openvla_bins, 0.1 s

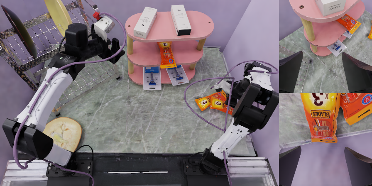R 493 50 1000, -10 51 85, 25 -81 52, 87. L -96 -187 798, 66 -45 60, 73 59 -35, 79. Camera 958, 1 -52 -85

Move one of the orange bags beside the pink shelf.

128 128 128 128 128 128 255 128 128 128 128 128 128 233
